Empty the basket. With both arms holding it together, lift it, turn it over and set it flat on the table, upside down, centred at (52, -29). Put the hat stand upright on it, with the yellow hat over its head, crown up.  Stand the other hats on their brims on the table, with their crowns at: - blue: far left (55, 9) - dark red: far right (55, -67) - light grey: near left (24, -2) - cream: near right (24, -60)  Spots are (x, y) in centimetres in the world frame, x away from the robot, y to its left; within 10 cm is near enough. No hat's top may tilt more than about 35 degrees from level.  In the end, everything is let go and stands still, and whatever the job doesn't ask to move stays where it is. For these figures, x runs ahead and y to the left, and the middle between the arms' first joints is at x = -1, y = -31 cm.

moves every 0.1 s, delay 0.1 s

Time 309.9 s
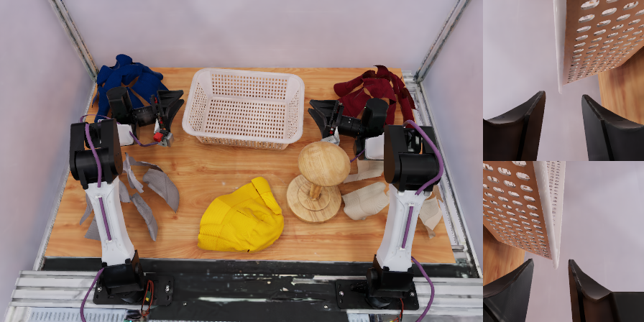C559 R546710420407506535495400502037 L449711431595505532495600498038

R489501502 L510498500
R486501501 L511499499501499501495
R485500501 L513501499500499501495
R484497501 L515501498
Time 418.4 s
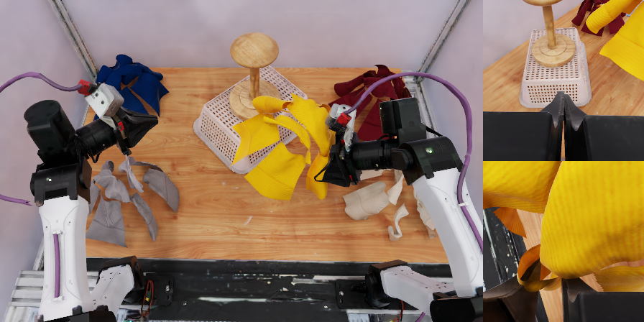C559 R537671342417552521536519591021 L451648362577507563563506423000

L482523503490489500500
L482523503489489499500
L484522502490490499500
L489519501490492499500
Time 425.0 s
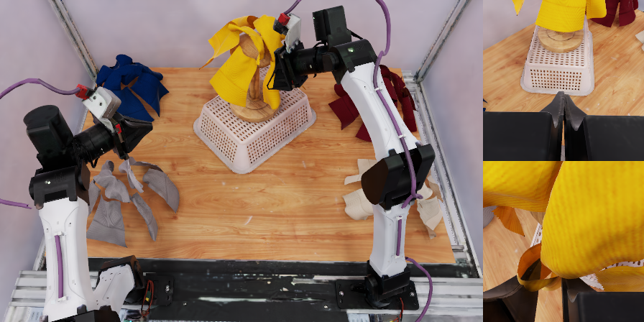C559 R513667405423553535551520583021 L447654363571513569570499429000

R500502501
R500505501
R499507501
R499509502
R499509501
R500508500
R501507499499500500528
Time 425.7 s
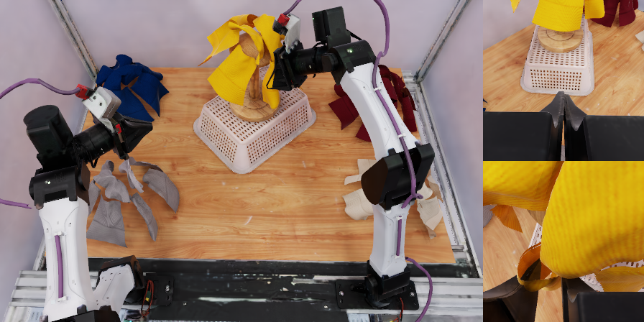C559 R513668406422552535551519584021 L447654363571513569570499429000

R501507497498500500528
R501506497498501500526
R501505497
R501501498
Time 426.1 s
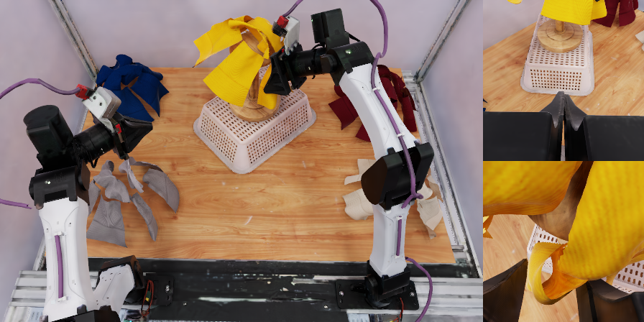C559 R513670405423554534551520583048 L447654363571513569570499429000

R500493498
R500489499502500502500
R500489499
R500491498
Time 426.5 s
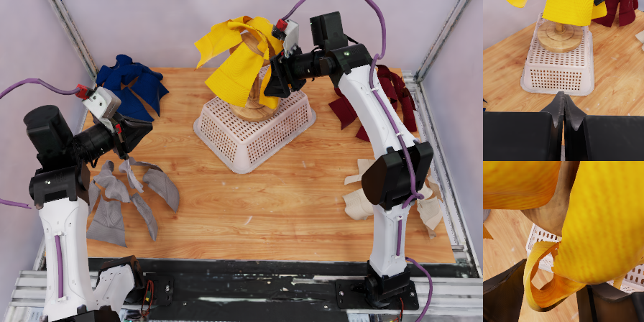C559 R513671405423554534551521583048 L447654363571513569570499429000

R506489496
R512488494
R517486492
R519486488
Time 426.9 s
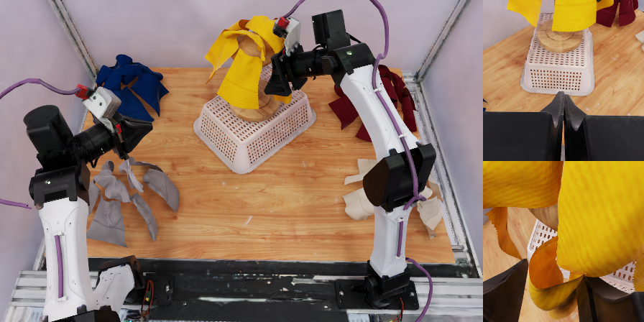C559 R513668405423553535551519584048 L447654363571513569570499429000

R523488487
R523490486498498500500
R516495488498497500500
R509499490497497500500
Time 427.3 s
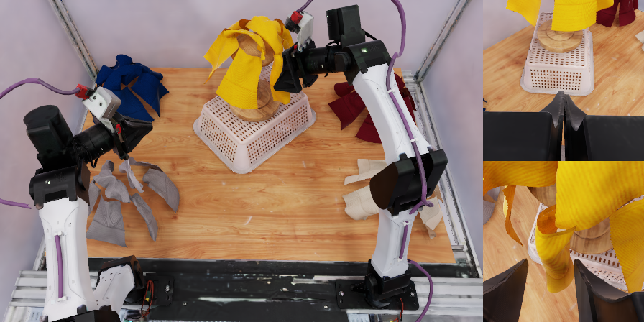C559 R519663403423552538553519583048 L447654363571513569570499429000

R503504492497497499500
R501507494496497499500
R501507495497497499500
R502506496497497499500
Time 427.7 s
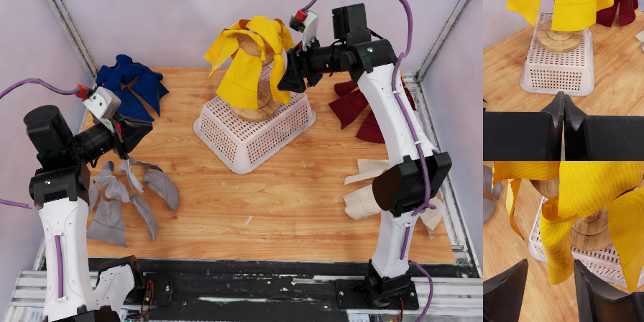C559 R521662402423552537553519583048 L447654363571513569570499429000

R501505497497497500500
R500504498
R500504502
R500506503
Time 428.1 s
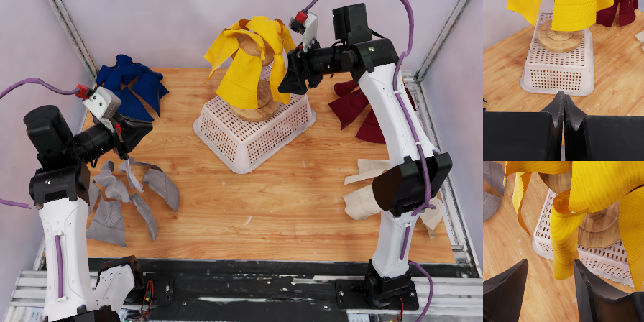C559 R521662400422552534550520584048 L447654363571513569570499429000

R500506504
R499507504
R499506504
R500504502
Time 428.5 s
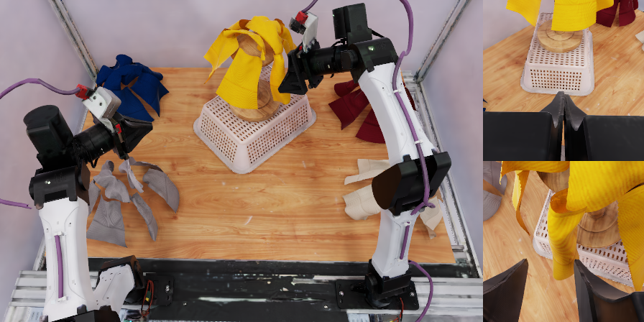C559 R521663400422552533550521584048 L447654363571513569570499429000

hold
hold
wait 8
R511492492502503500495
R522485485503506499495
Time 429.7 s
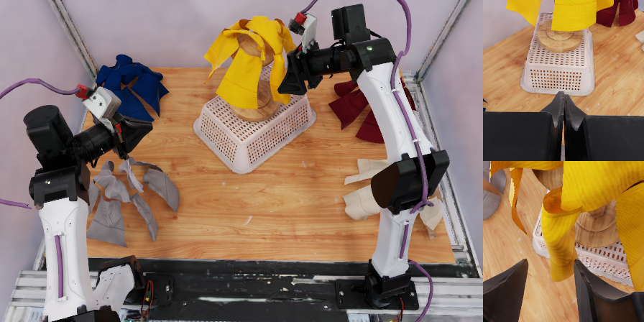C559 R521664401422553533550521584048 L447654363571513569570499429000

R527480481504507499500
R532473477507509499494
R534476474507511498495
R532487476505511497500
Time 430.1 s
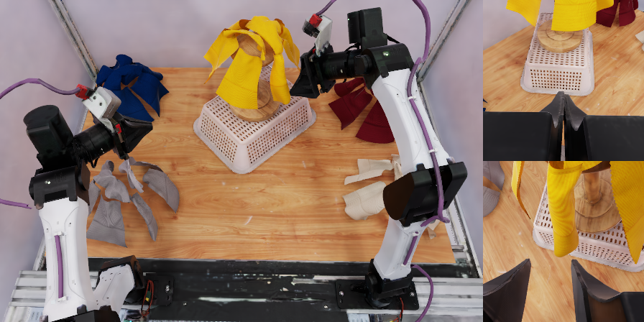C559 R529660395424553538555520581041 L447654363571513569570499429000

R534496478504514496494
R535503480503516496494
R538510478502518495495
R528504487502514496500
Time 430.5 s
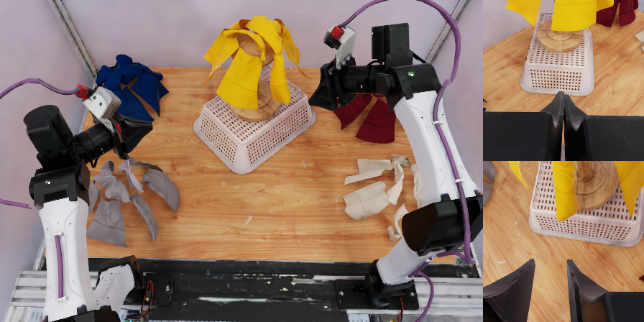C559 R539660385430554547564516575034 L447654363571513569570499429000

R528502488503515496494
R530505487503515496494
R537514480501518496500
R530508485502515496500
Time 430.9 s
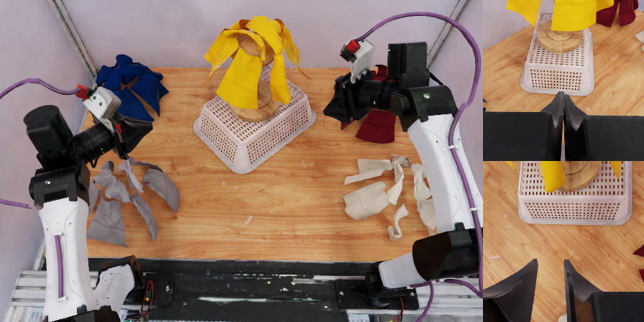C559 R547662379439556556573513567028 L447654363571513569570499429000

R530503485503515496494
R530505486503515496494
R537514481501518496500
R531511486501515497500
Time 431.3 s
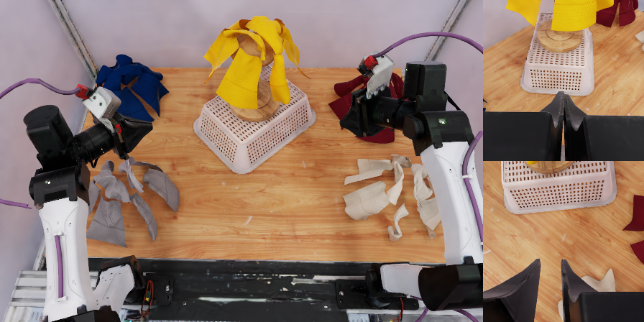C559 R556664372448556565581509557022 L447654363571513569570499429000

R530508485502515497494
R531508485503515497494
R537514480501517496500
R530510485501514497500
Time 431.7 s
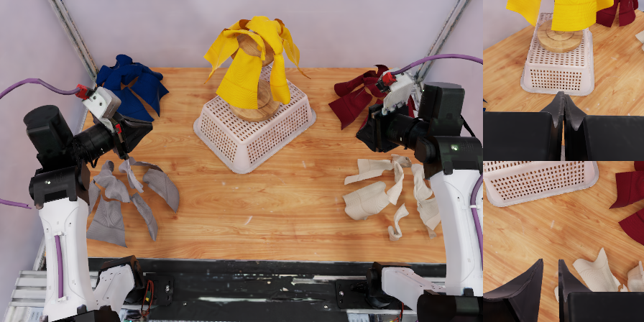C559 R565666365458556572588506546017 L447654363571513569570499429000

R529510485502514497494
R530517482501514497494
R536523478500517497500
R528515484501513497500
